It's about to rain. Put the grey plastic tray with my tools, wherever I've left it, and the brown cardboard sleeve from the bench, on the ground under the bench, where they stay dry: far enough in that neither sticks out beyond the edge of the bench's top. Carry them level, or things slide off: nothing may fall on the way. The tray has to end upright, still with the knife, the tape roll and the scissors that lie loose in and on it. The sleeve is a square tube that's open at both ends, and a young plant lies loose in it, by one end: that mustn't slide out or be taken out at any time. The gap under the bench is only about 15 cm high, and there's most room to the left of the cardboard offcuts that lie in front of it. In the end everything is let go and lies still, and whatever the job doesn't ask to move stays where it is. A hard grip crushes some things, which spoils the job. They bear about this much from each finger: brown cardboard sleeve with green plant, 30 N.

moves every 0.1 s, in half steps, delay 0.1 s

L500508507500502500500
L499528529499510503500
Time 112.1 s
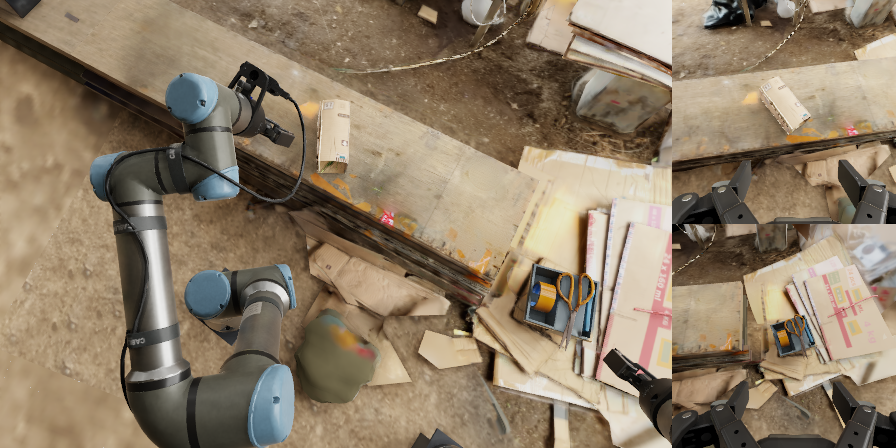C572 R635708250527587541582501443088 L463709376529588538580499440088

L501560558498522504500
L503596583495534508500
L506630596495542508500
L510660598496548509500
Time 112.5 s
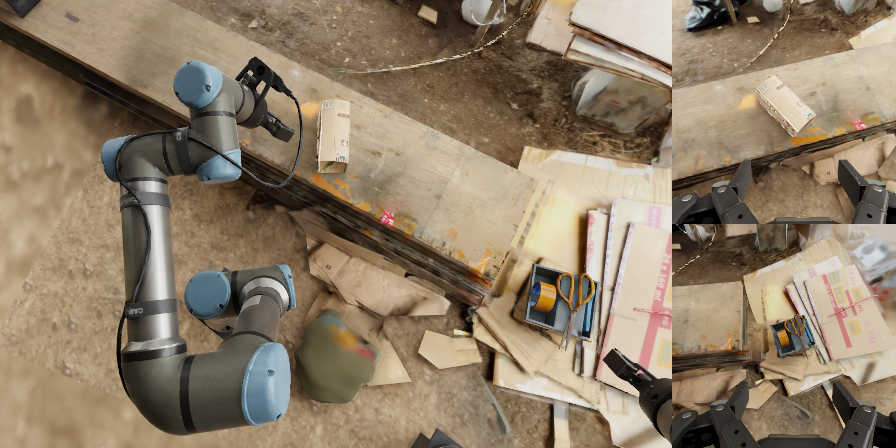C572 R635708250527587541582501443088 L463721387532589532570501429088

L511684590495554508500
L516700575496558505500
L520708554495558503500
L523708533497556502500
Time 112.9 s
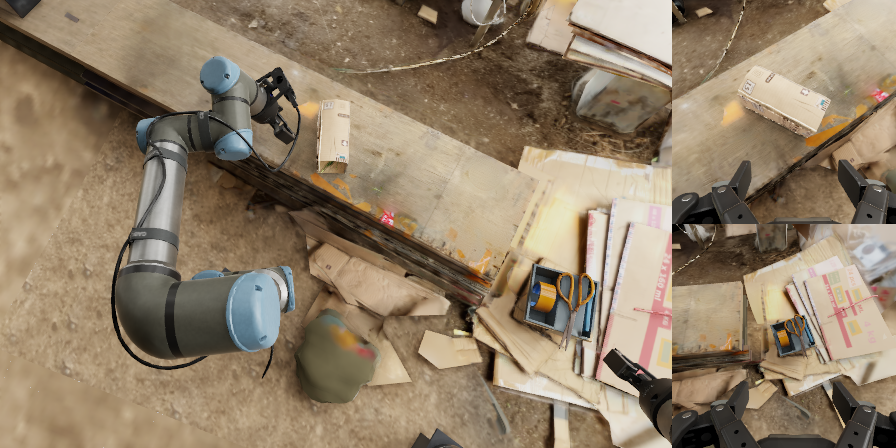C572 R635708250527587541582501443088 L465755402536591518542501409088

L524698511498554501500
L523678495499548498500
L521648484499540498500
L517610482499530498500
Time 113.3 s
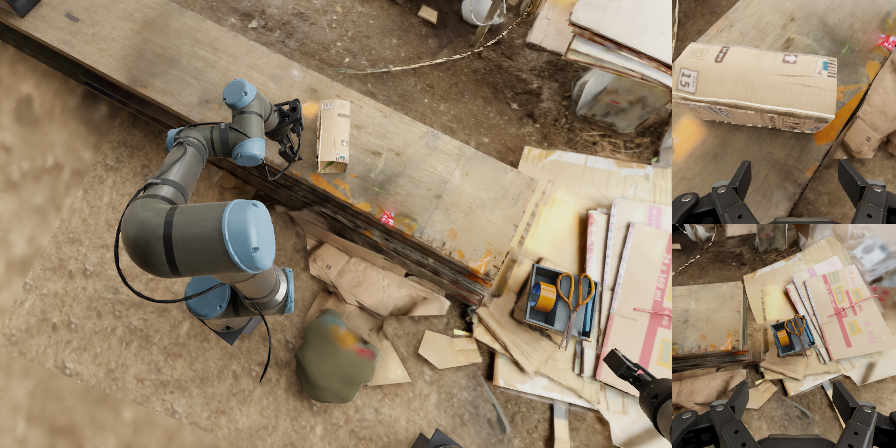C572 R635708250527587541582501443088 L469790405540592504510500401088

L512568485499520498500
L505530492499508498500
L501508497
hold
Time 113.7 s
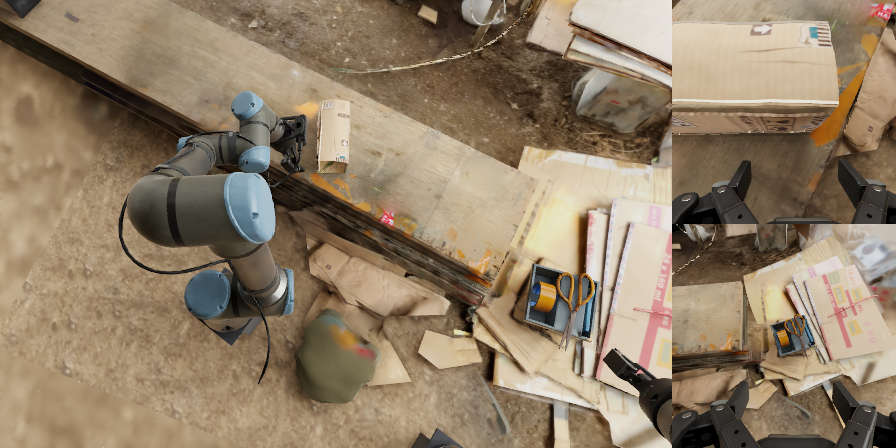C572 R635708250527587541582501443088 L471801402541591499499499400088

hold
hold
L508500502500500500460
L515498502500502500460
L523498502500502500460
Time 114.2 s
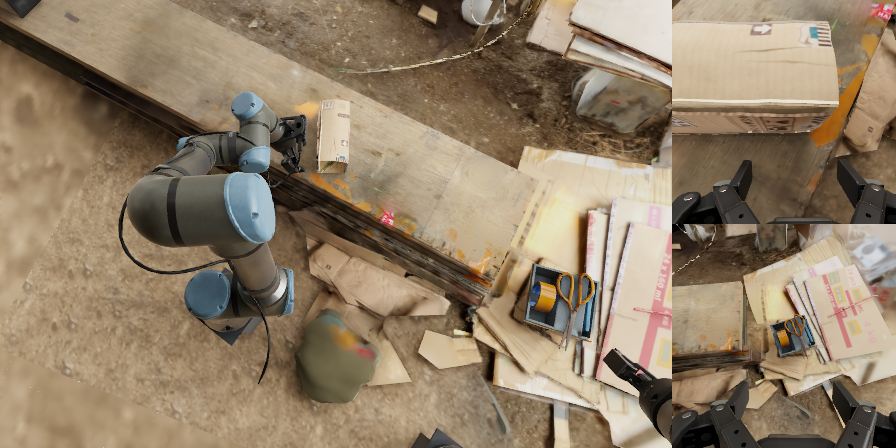C572 R635708250527587541582501443088 L472801402541591499499499400078

L523498502500502500460
L523498502500500500463
L521498503500500500473
L523498502501498502489
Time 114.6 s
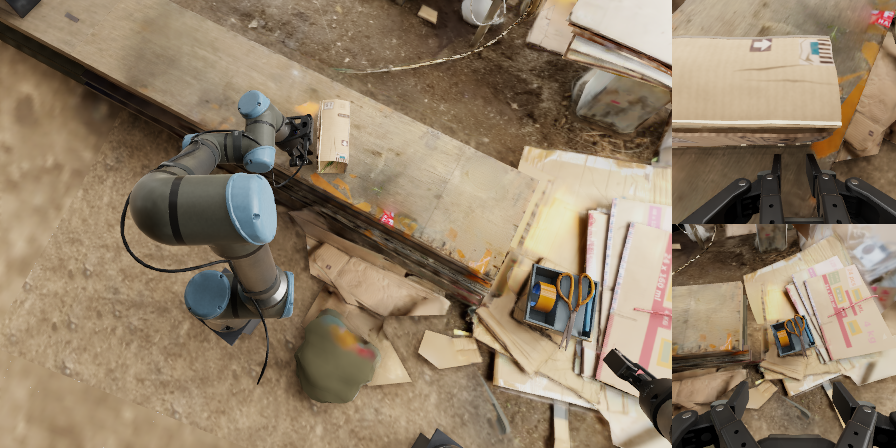C572 R635708250527587541582501443088 L475801403541591499498499400029

L523500500
L527500497501490502500
L529500494500484500500
L525500491500482500500
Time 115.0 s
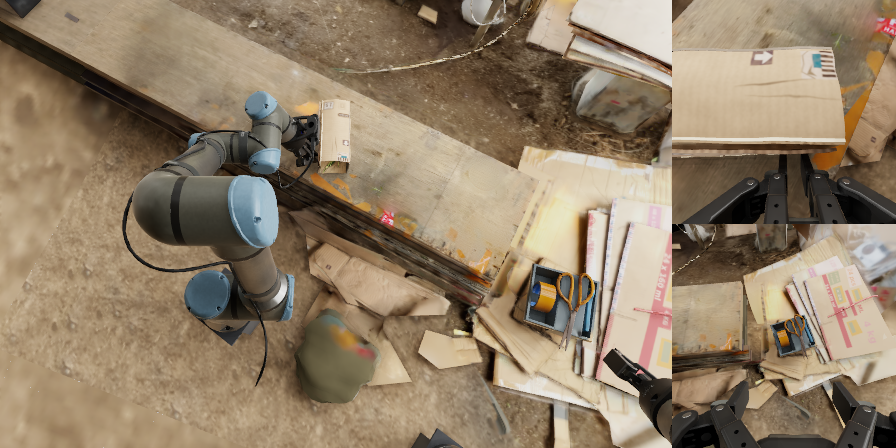C572 R635708250527587541582501443088 L479801403540592500500500400017

L526500493500484500500
L528500492501482502500
L533500493499480503500
L531500492499480503500
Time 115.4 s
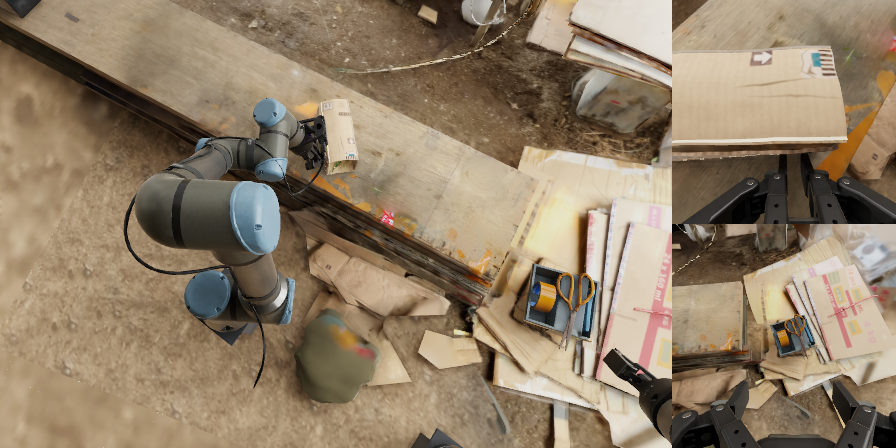C572 R635708250527587541582501443088 L485801401539592506514500401017

L531498497500480500500
L533500496500480500500
L533502496498480501500
L533502496499480503500
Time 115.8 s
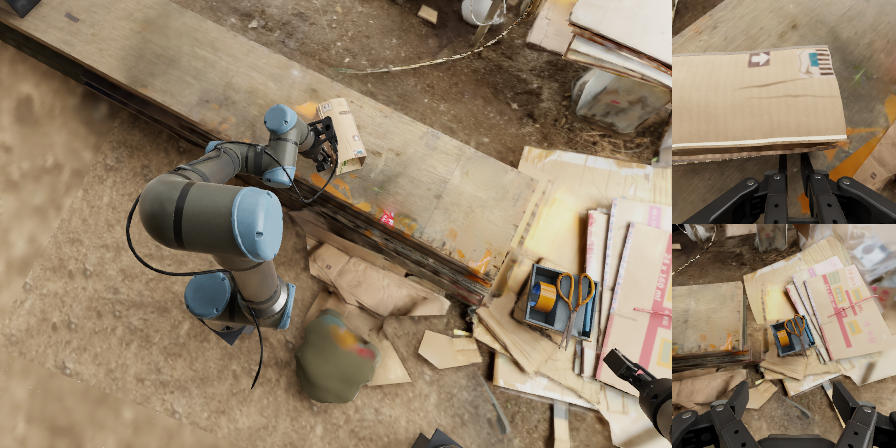C572 R635708250527587541582501443088 L491801400538592510527500404017

L531502500499480503500
L532500501501480502500
L532502501498480501500
L533500503500480500500
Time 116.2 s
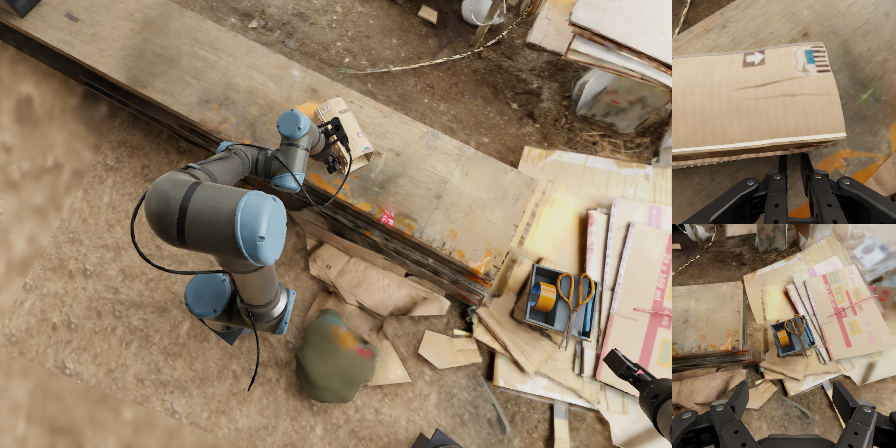C572 R635708250527587541582501443088 L497801400535592515539500408017

L534500505498480501500
L532500506501480502500
L533500508499480503500
L531500509500480500500
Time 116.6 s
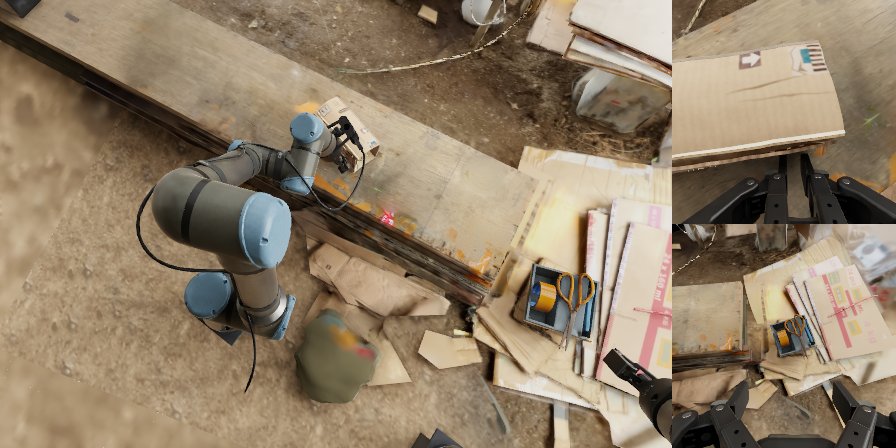C572 R635708250527587541582501443088 L502801401532593519551500414017

L532500510498480501500
L531500509498480501500
L532500510499480503500
L530502510500480500500
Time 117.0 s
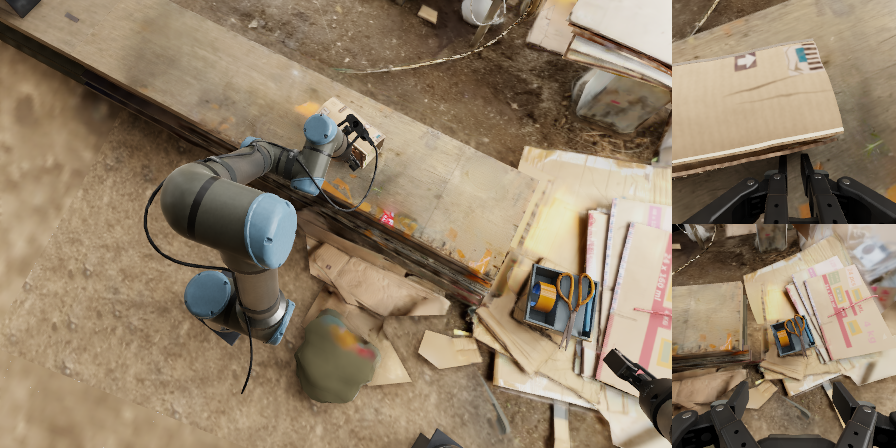C572 R635708250527587541582501443088 L508801402529593522561500421017

L529502512500480500500
L530500514498480501500
L531500516499480503500
L528500515498482501500
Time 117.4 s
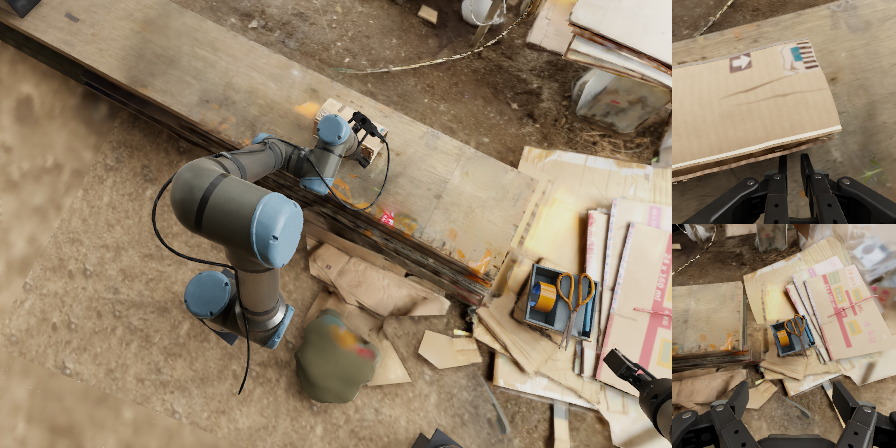C572 R635708250527587541582501443088 L514801405525593525571500430017

L517502508500488500500
L515500509500488500500
L518502510498488501500
L523500514498486501500
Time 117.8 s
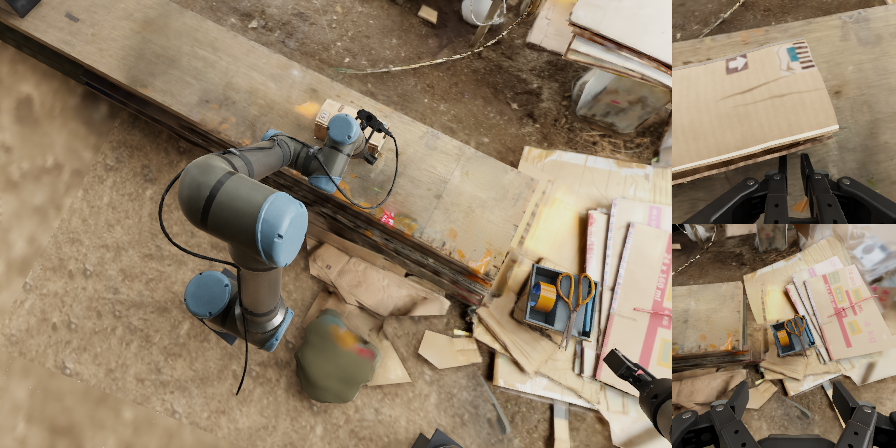C572 R635708250527587541582501443088 L517801407523593527577500436017

L519502512498486501500
L511502507501492502500
L510502508500492500500
L510500508500492500500
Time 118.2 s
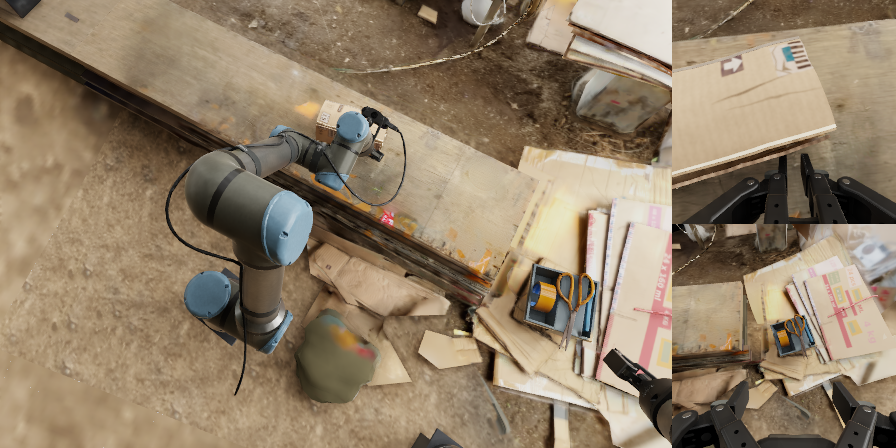C572 R635708250527587541582501443088 L520801409520594529582500442017

L514500510500490500500
L513502509498492501500
L513502509498492501500
L510500508498492501500
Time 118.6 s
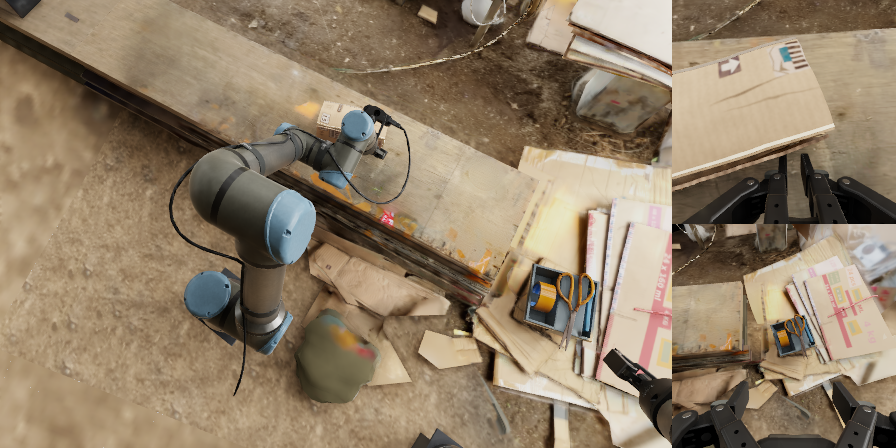C572 R635708250527587541582501443088 L522801410519594529585500447017

L508500505500494500500
L508502505500496500500
L508502505500496500500
L508502505500494500500
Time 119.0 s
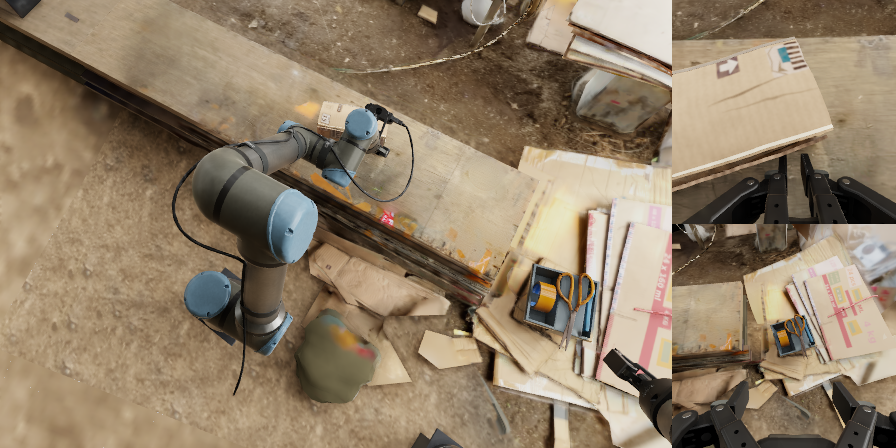C572 R635708250527587541582501443088 L523801411518594530587500450017

L505500504
L505502504498496501500
L506500506
L503500501
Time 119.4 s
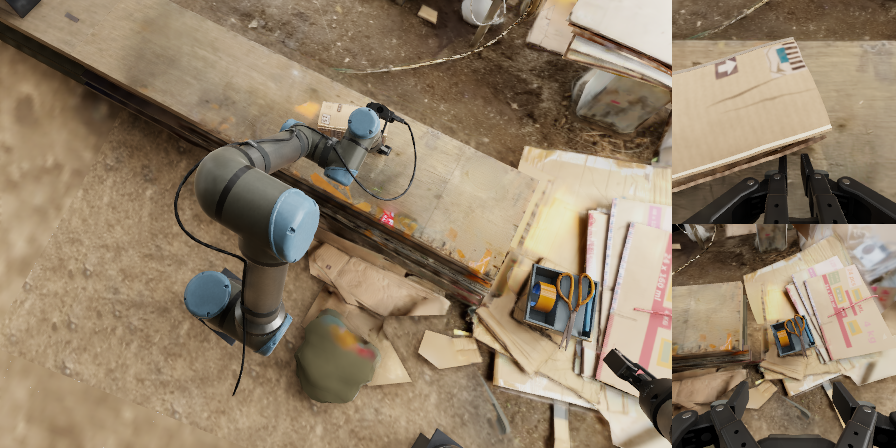C572 R635708250527587541582501443088 L524801412517594530588499453017

hold
L498498494
L498496494
L498496494
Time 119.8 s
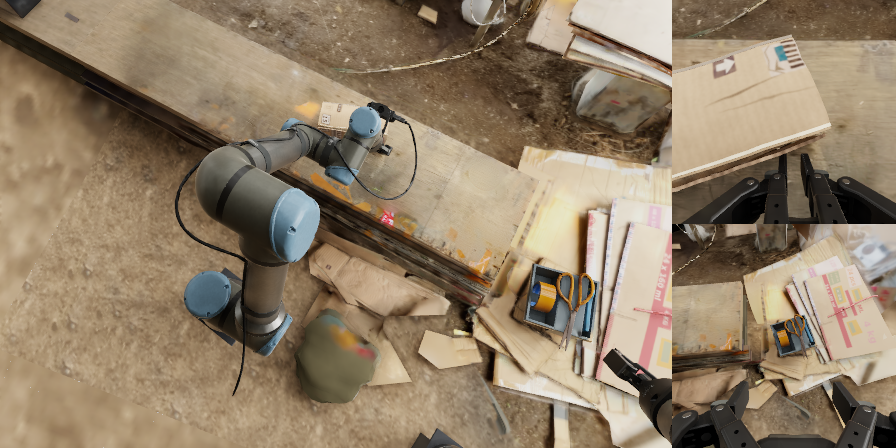C572 R635708250527587541582501443088 L525801412516594530588500453017

L498496497
L498496497
L497496495
L498498494
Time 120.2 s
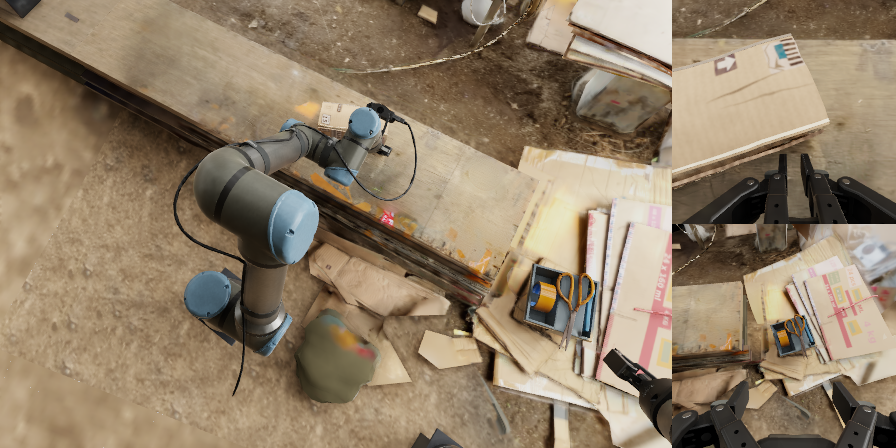C572 R635708250527587541582501443088 L524800411516594530588500453017

L500498496
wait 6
L494502499497500499500
L478510495489500497500
L455520488475502494500
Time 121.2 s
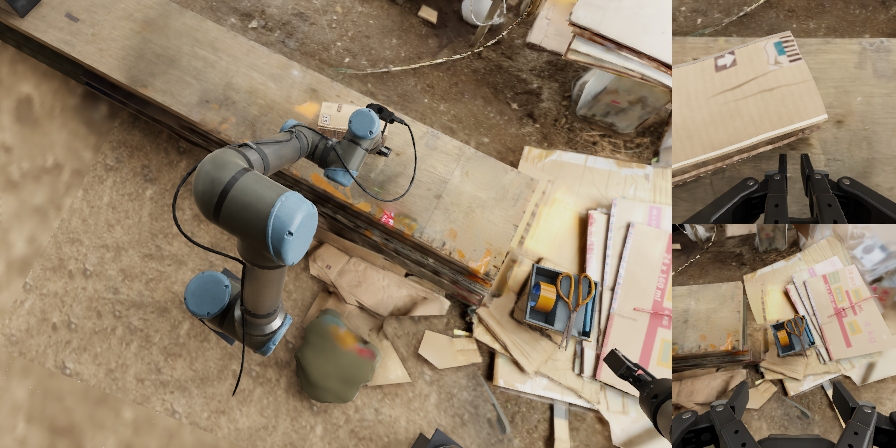C572 R635708250527587541582501443088 L524800410516594528588499453017

L435524479463502490500
L423520468453502482500
L418508460448498474500
L418490457445494461500
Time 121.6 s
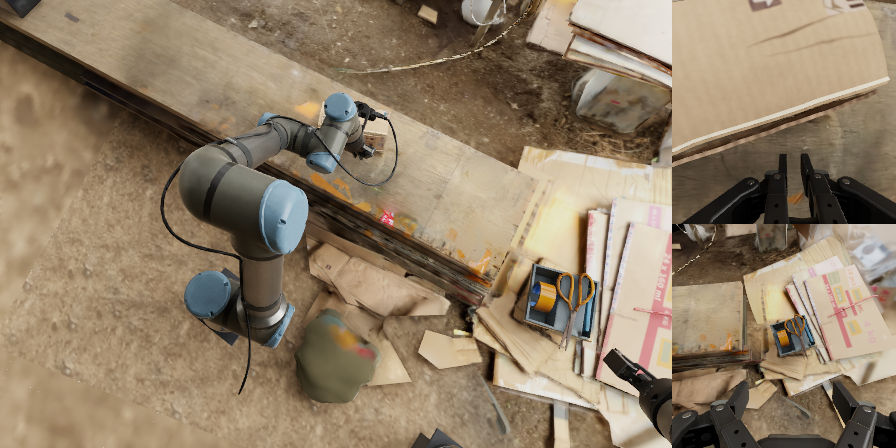C572 R635708250527587541582501443088 L512804406524597505587481455017

L425468460449488452500
L434448466453482444500
L441428481458474441500
L447414498466468439500
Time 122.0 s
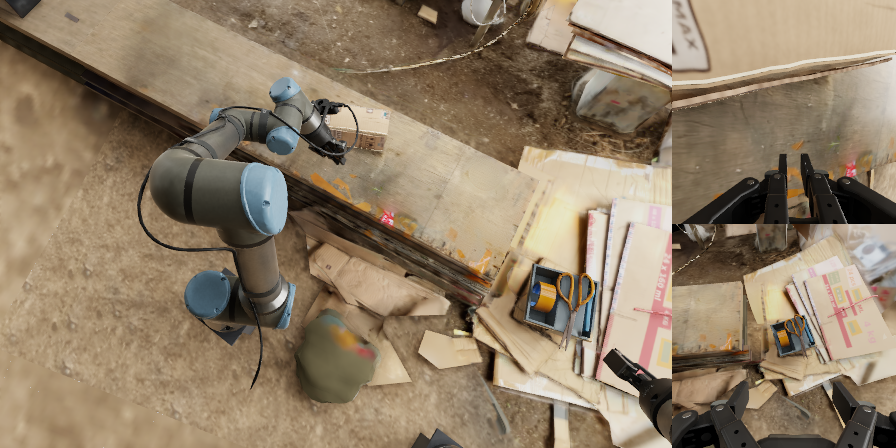C572 R635708250527587541582501443088 L499798398553582479578443474017

L450408518474464440500
L452412528483464447500
L454422536487466456500
L461440532493472467500
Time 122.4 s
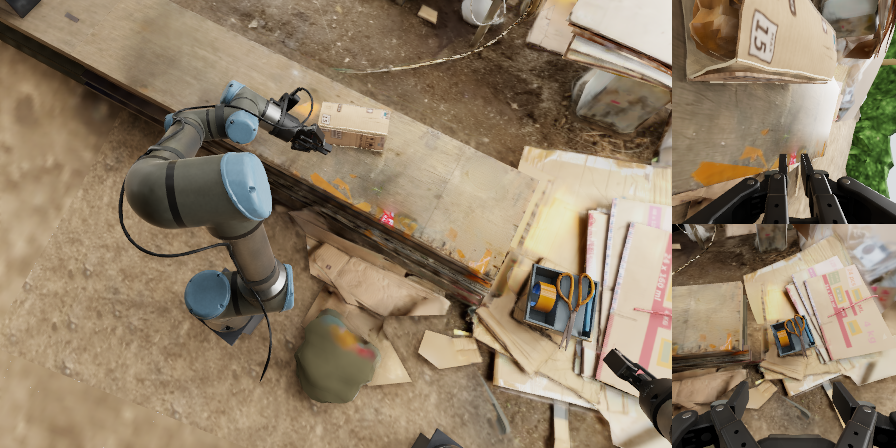C572 R635708250527587541582501443088 L491783400580556481557418498017

L473462524497480481500
L488484510499490491500
L497496502
hold
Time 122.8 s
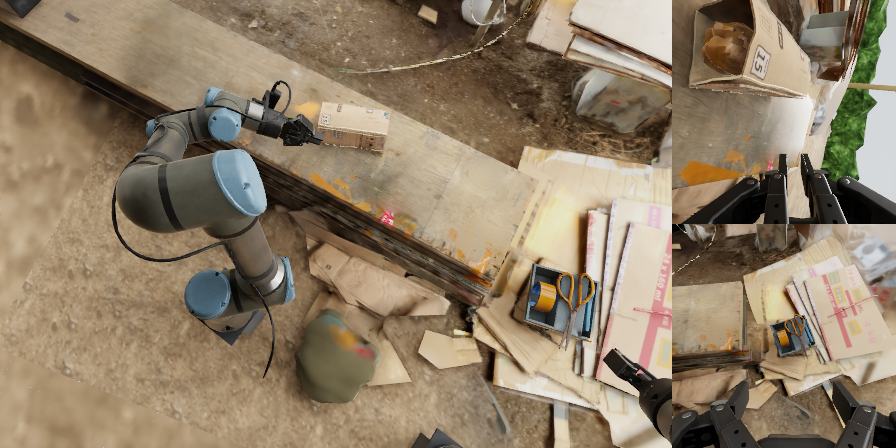C572 R635708250527587541582501443088 L485775405590543491543410508017

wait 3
L499502506
L493502516500504496500
L489504531501508490500
L481506545500510486500
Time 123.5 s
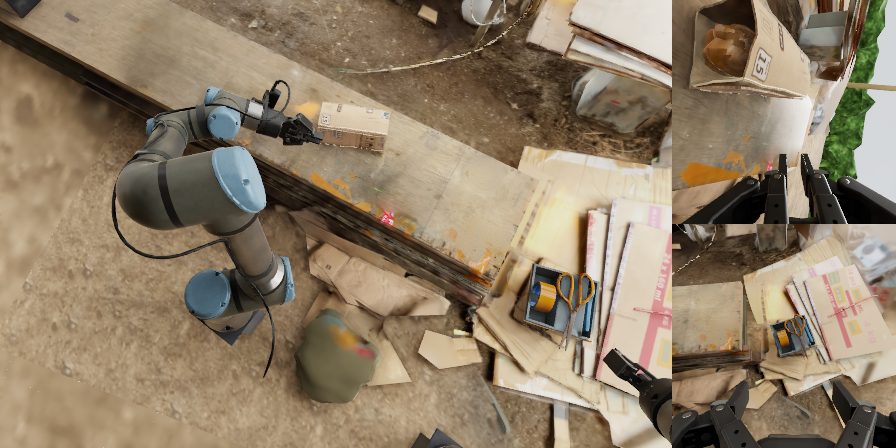C572 R635708250527587541582501443088 L485775406591541490542410508017

L479512556501510483500
L472514565501510478500
L469518571502508473500
L464520575504506472500
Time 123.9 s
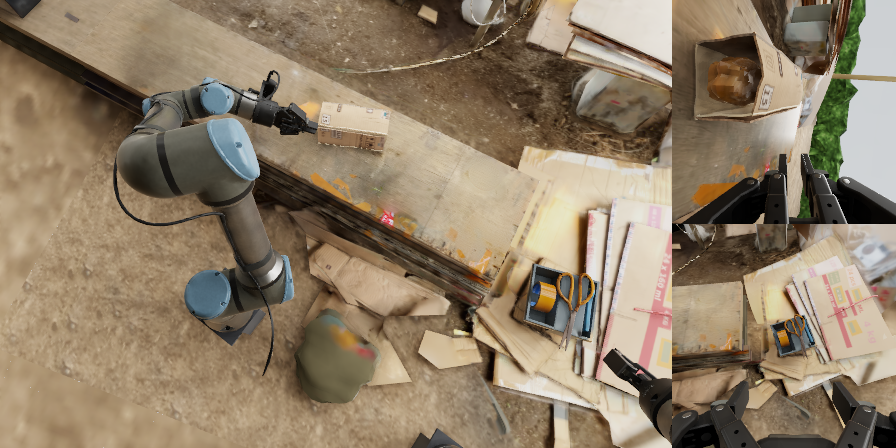C572 R635708250527587541582501443088 L480777417594530484531405505017

L464524575504504472500
L463526573504502472500
L464526567504500472500
L467526561504498476500
